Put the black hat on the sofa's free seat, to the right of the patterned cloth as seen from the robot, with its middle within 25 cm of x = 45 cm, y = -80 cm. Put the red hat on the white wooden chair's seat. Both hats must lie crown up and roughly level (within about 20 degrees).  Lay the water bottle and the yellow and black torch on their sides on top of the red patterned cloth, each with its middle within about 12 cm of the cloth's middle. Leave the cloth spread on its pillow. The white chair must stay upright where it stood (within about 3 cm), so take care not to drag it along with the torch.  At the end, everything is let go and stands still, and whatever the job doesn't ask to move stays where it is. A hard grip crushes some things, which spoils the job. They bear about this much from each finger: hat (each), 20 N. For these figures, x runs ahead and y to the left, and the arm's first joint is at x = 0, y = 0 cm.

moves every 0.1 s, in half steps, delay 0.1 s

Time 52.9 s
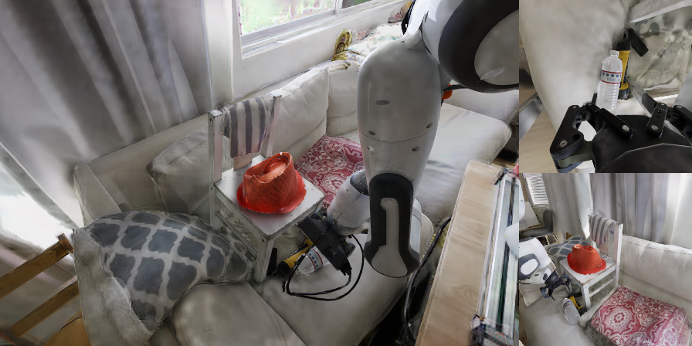C543 R540684354488597519443478579089e560521327

R505536493497516499500
R509534491496514497500
R511534490496512497500
R511534490496512497500
R513534491496512497500
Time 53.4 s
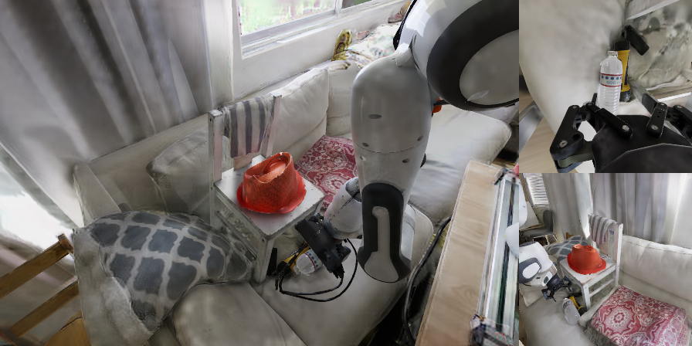C543 R539689354488597520448477582089e559526327

R513526491496510497500
R513520491496508497500e497514499
R512516489496508497500e499508498
R512512489496506497500
R515512490495504496500
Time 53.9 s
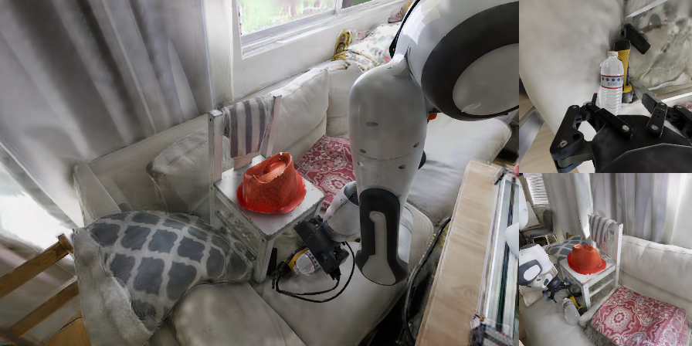C543 R539691354488597520451477584089e558529327

R516510492
R515510494
R511508495
R507504496
hold
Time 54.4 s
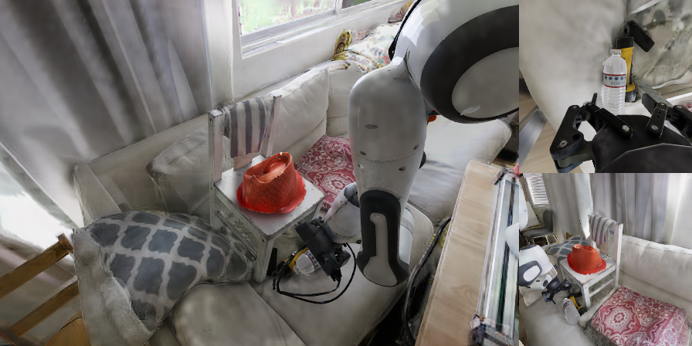C543 R541692353490598519452479585089e558529327

hold
hold
hold
R496498497
R496498497
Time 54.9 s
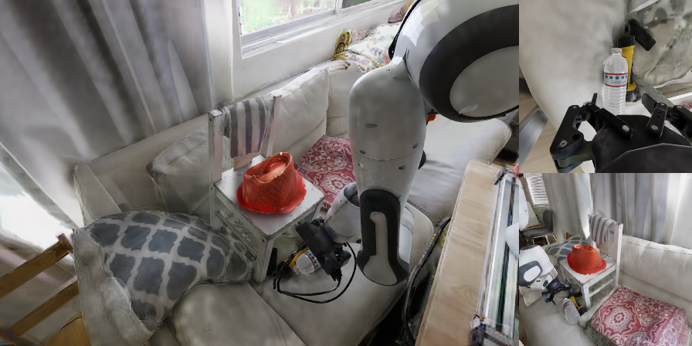C543 R541693353490598518452479586089e558529327

R498498496
hold
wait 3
R496518505500498500500
R492538511
R488562515500496500500
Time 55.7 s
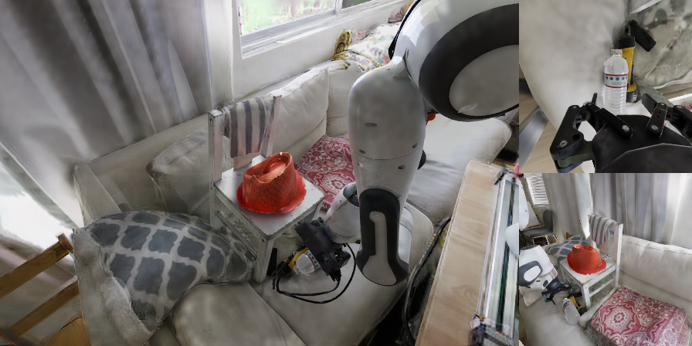C543 R540693353490598518453480586089e558530328

R488580520
R490572516
R492570515503494501500
R493564513503494501500
R493558513503494501500
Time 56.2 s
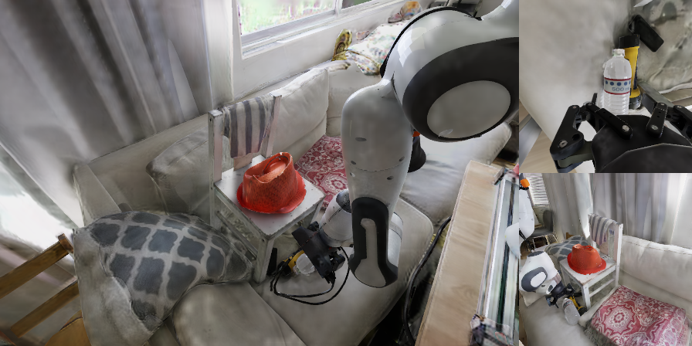C543 R539702355490598517452481586089e558538330

R493548513
R496542513
R497538513
R497534513
R499534512
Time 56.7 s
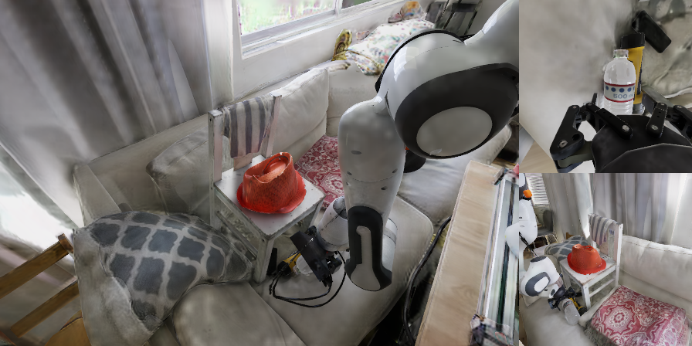C543 R538709356490598517452480586089e558545330

R499532512
R501532511
R503526510
R503522510
R505516509
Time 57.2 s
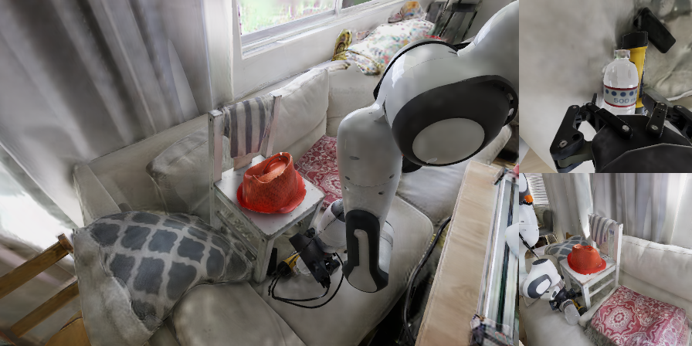C543 R537712356490598517452480586089e558548330

R505514509
R505512509
R504512507
R504510507
R503508505
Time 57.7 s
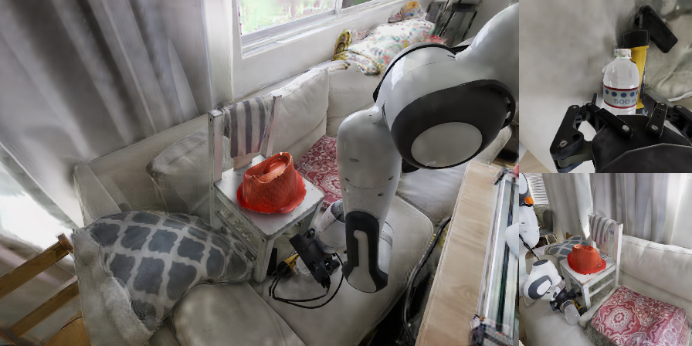C543 R537713357490598517451480585089e559549331

R502504504
hold
hold
R497496499
R499496498
R499496498
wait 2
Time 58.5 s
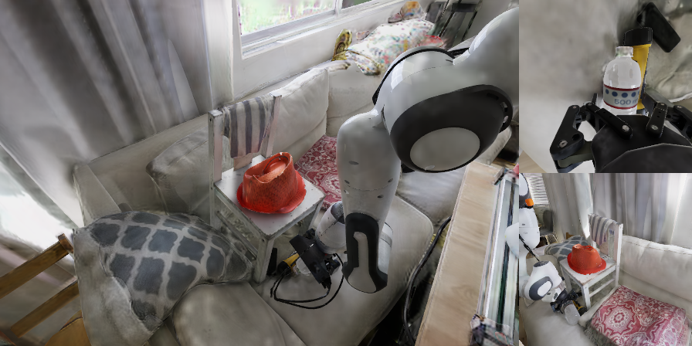C543 R537714357490598517450480584089e559551330

hold
hold
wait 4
R502500499500502500460
R502502499500502500460
R502502499500502500460
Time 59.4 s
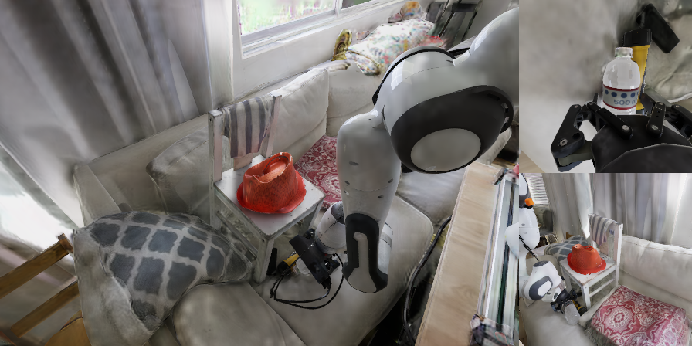C543 R537714357489598518450479584075e559551330

R502502499500502500460
R502500499500502500460
R502500499500502500460
R503480496500502500460
R505460493
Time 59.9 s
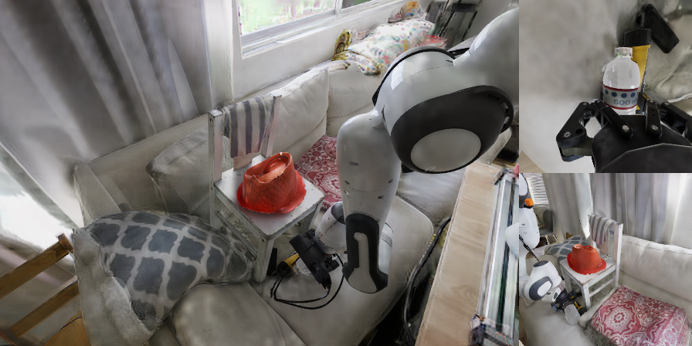C543 R537714357489598518450479584066e558549330

R509434486
R507408483
R511388481
R515376481499500498490
R530364480495490496490
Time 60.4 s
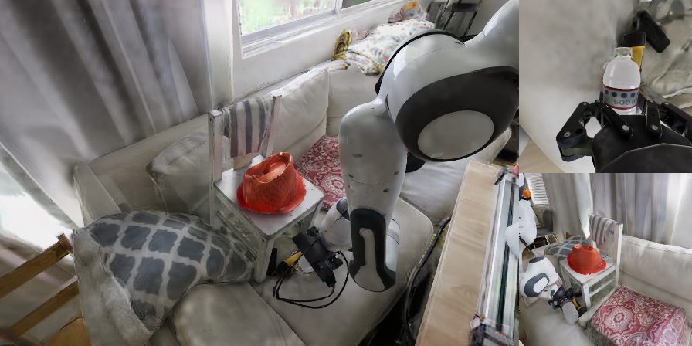C543 R539706356489598518449478584066e558543329

R542356481495482494490
R562360498492474493490
R575366515490470494490
R582392541490474494490
R580416560491480496490
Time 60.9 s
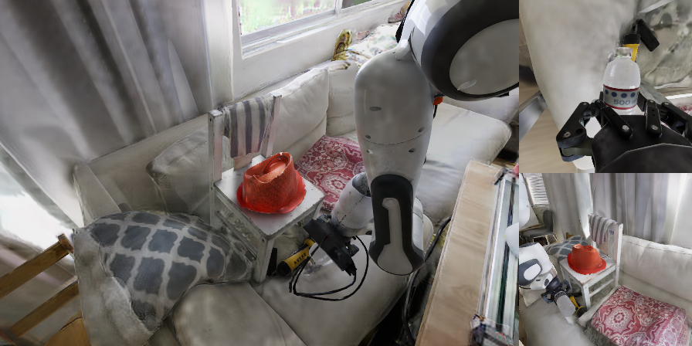C543 R547687354490598515441482579066e561524332

R565438561495484498490
R557456563496486500490
R551466564496486502490
R544472559496486502490
R544474568498486501490
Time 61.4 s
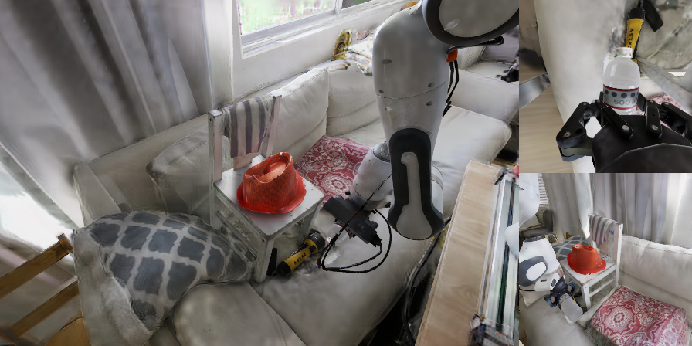C543 R561680366492599511435486575066e569516347

R543474575498486501490
R536474571498486501490
R531476578496486502490
R529476586496486502490
R522478587498486501490
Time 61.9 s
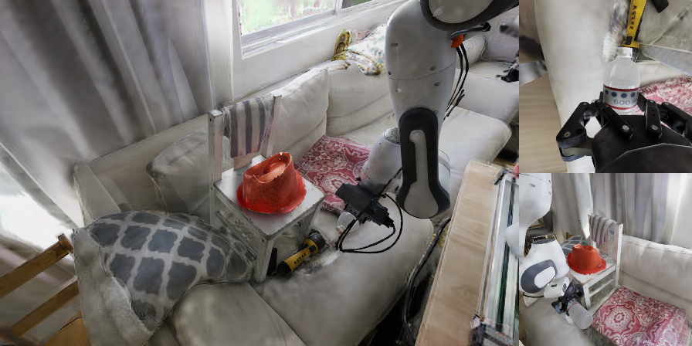C543 R571679377492599510432488572066e578515359

R514480598498488501490
R506482603499488498490
R498482598499488498490
R485482602500488500490
R476482602498490501490
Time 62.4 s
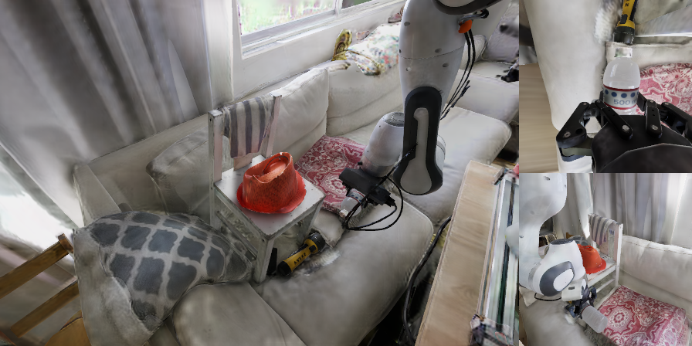C543 R576679395492599509429489570066e589514369

R472484595498490501490
R465484599498492501490
R460484601500492500490
R459484595500492500490
R454486598500490500490
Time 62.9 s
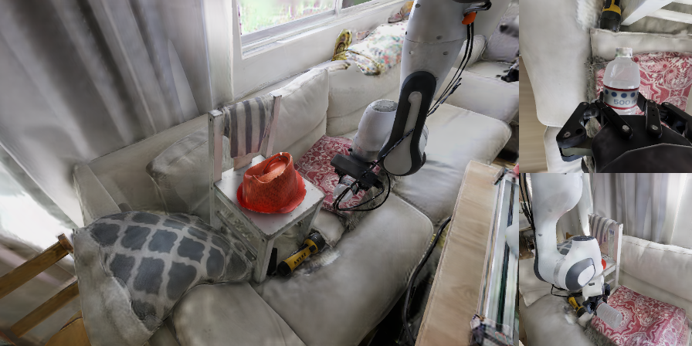C543 R572678408492599508428489569066e598513375

R452488599500490500490
R455492593500492500490
R455498597501492502490
R454504600501492502490
R456508594498492501490
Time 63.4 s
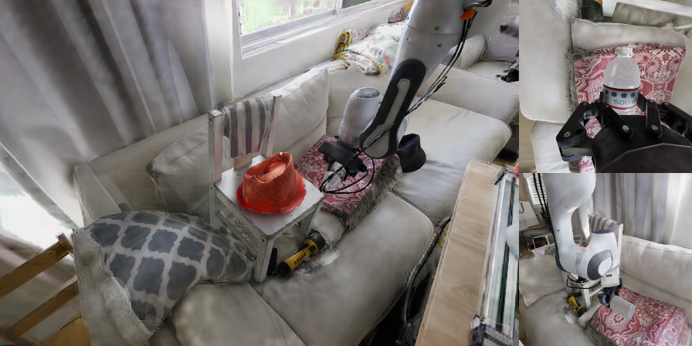C543 R564676424493599507427490568066e604515379

R459526586498492501490
R464538575499494503490
R469546563
R474546554
R478536545
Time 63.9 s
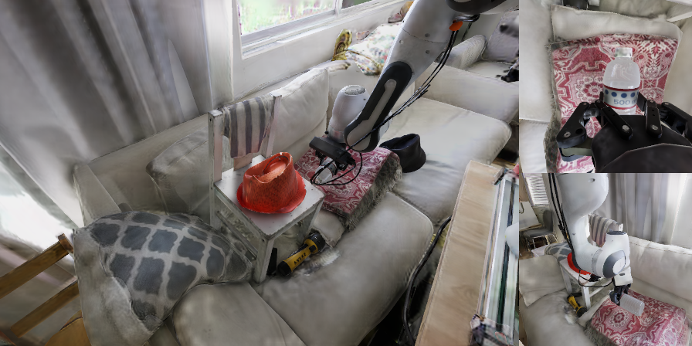C543 R560681435493599507426490567066e606523383

R481528537
R486522530
R489520526
R491518522
R491518522
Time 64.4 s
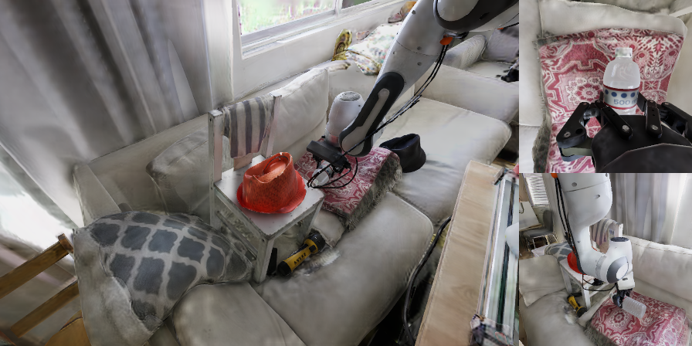C543 R558686437492599507426490566066e605529384

R492518520
R492514520
R492510520
R492508520
R494506519
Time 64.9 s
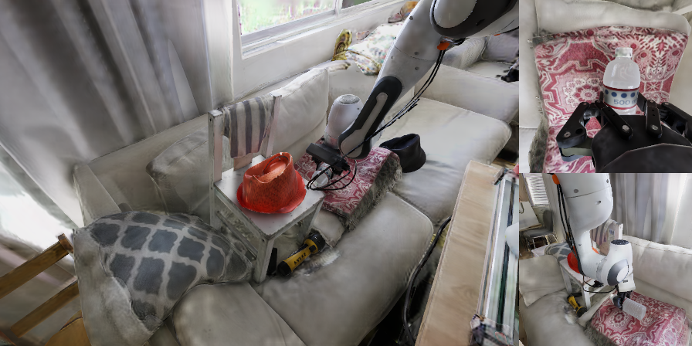C543 R558689437492599507426489566066e605532384

R493504517
R493504517
R493504517
R495504516
R497504511
R498504505
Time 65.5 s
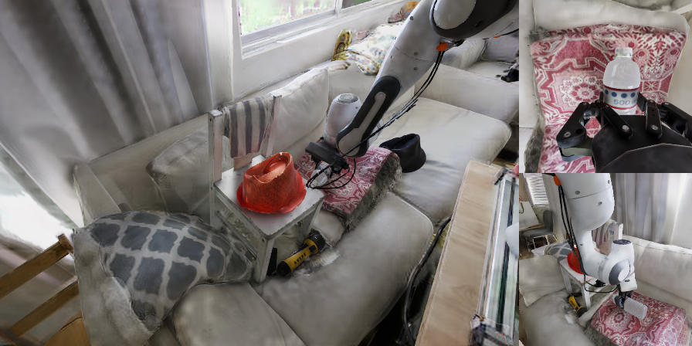C543 R557689439492599507425489565066e606533385

R500504500
hold
hold
hold
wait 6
R501500497499500498523
